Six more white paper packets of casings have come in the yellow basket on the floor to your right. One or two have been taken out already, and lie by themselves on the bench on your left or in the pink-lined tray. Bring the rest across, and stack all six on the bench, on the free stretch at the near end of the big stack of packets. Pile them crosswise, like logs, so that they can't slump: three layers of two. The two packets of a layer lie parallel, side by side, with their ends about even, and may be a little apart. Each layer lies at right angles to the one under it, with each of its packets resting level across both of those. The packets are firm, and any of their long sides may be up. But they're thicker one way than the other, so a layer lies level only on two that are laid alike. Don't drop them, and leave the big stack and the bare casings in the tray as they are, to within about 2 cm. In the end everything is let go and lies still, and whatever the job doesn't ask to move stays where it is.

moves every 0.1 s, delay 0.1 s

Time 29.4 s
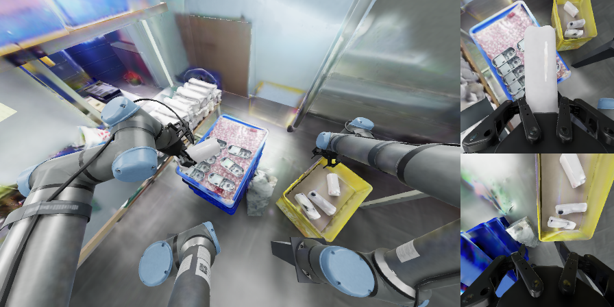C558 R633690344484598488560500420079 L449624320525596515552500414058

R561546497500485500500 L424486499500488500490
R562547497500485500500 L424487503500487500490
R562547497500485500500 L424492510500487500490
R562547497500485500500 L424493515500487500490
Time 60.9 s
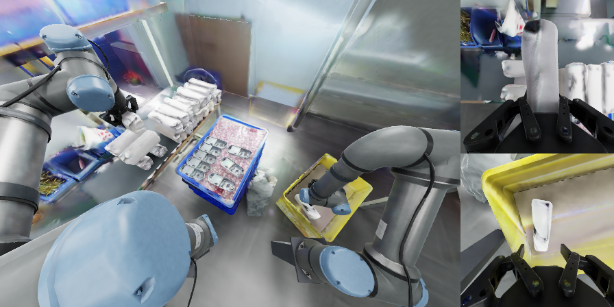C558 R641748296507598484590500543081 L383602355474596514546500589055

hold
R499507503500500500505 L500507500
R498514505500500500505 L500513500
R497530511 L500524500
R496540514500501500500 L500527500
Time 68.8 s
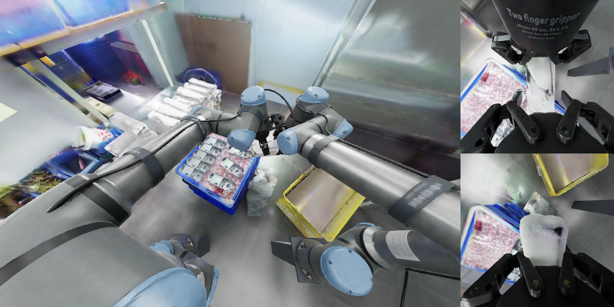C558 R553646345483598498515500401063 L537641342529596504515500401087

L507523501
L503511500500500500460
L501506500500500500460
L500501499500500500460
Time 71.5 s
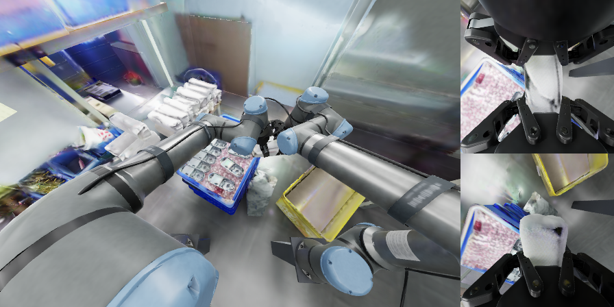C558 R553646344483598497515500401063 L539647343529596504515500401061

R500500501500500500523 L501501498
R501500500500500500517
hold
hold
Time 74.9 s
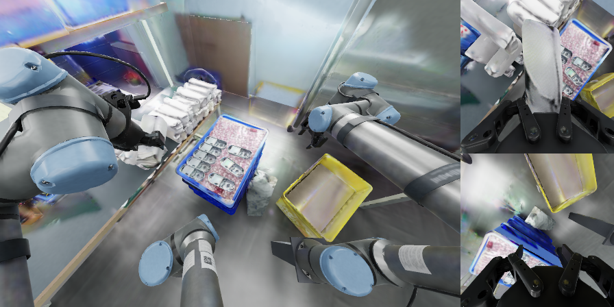C558 R588639350483598497515500401086 L422596315493596528597500524061

L427490518500465501490
L427493522500465500490
L429498527501467500490
L431500529501467500490
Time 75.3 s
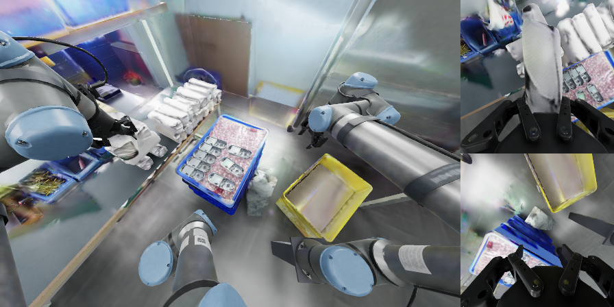C558 R588639350483598497515500401086 L396593322482596522578500563061

L441502527500472501490
L449503524500476501490
L465502517500484501490
L475501512501489500490
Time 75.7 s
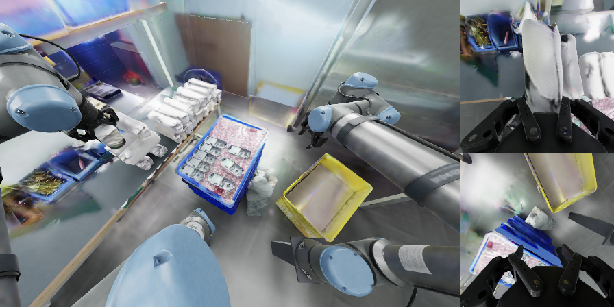C558 R588639350483598497515500401086 L375594332475596514551500586061

L488499505500495500490
L493498502
L498497500
L499498500
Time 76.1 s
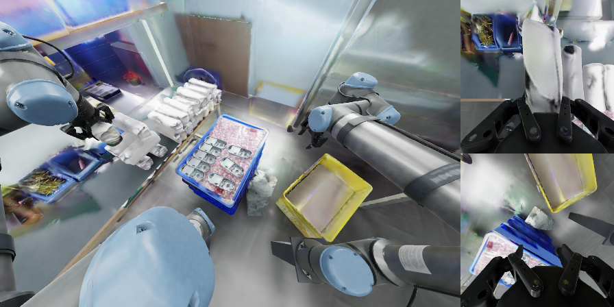C558 R588639350483598497515500401086 L372595333475596513547500588061

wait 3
L500506500
L500513501
L501528500
L501535500
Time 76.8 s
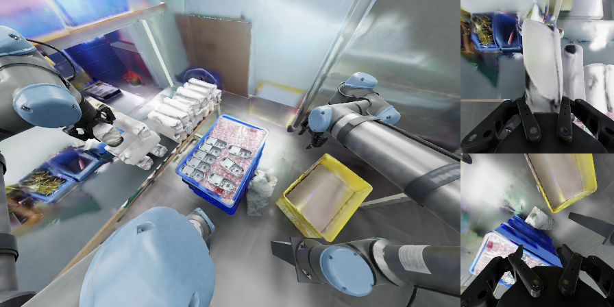C558 R588639350483598497515500401086 L371598334474596513547500588061

L501538499
L500533499
L500525499
L500520499
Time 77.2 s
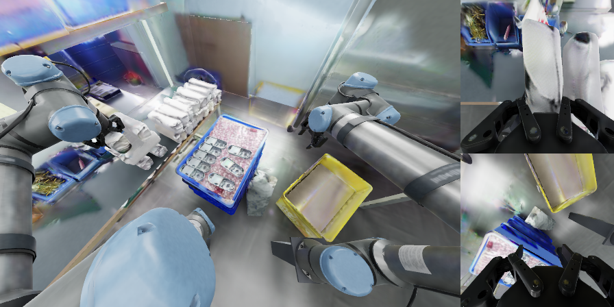C558 R588639350483598497515500401086 L371609334474596513547500588061

L500515500
L500515500
L500509500500500500514
L500505499500500500511
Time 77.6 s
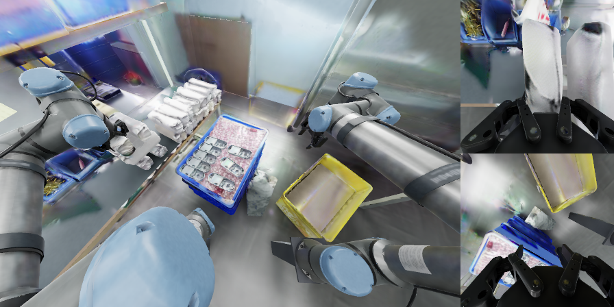C558 R588639350483598497515500401086 L371615334474596513547500588061

L500501499500500500511
L501501499500500500507
hold
hold
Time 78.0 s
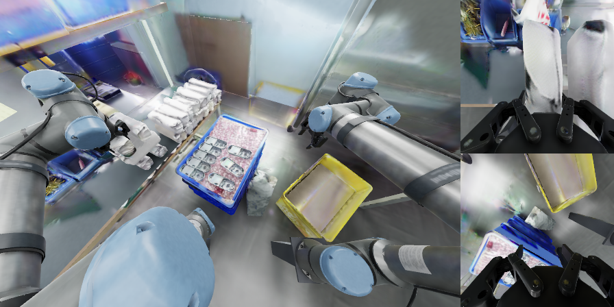C558 R588639350483598497515500401086 L372615333474596513547500588072

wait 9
L502492499
L504484498
L509465495
L513452494
L518436492500500500515
L520429491500500500515
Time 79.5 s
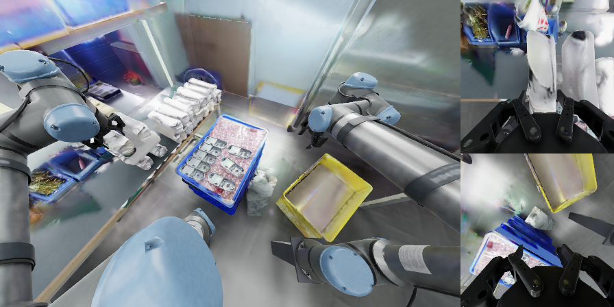C558 R588639350483598497515500401086 L376600331474596513547500588072

L518432491500500500515
L516440492
L511459494
L508471496
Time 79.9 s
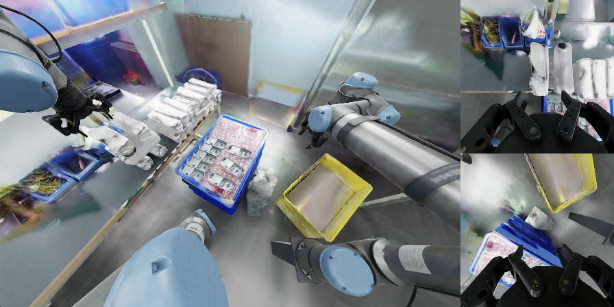C558 R588639350483598497515500401086 L381580328474596513547500588087

L504488498
L502494500
hold
hold
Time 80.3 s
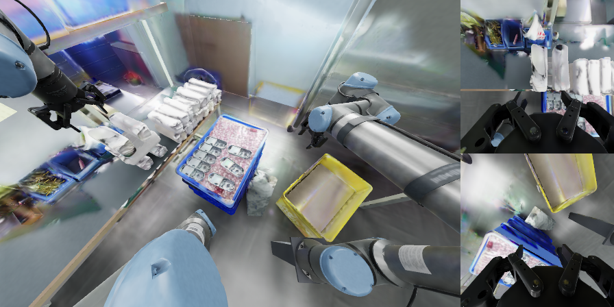C558 R588639350483598497515500401086 L383575328474596513547500588087

hold
hold
hold
hold
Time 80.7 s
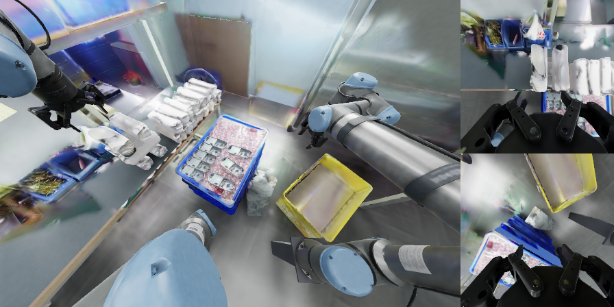C558 R588639350483598497515500401086 L383575328474596513547500588087

hold
hold
hold
hold
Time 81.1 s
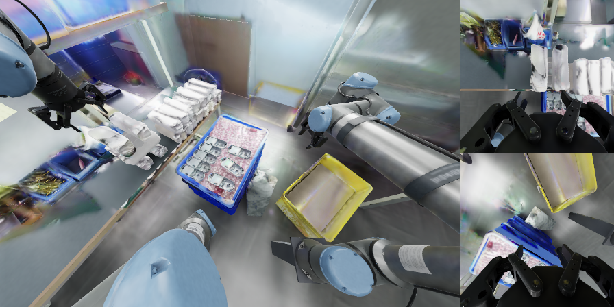C558 R588639350483598497515500401086 L383575328474596513547500588087

hold
hold
hold
hold
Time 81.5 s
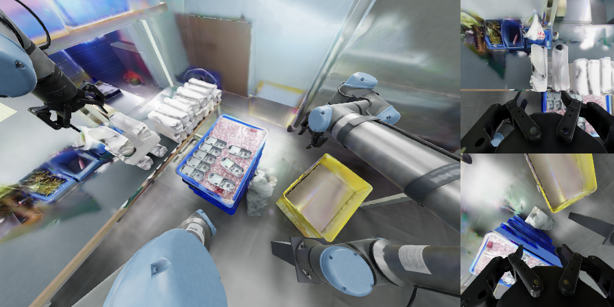C558 R588639350483598497515500401086 L383575328474596513547500588087

done
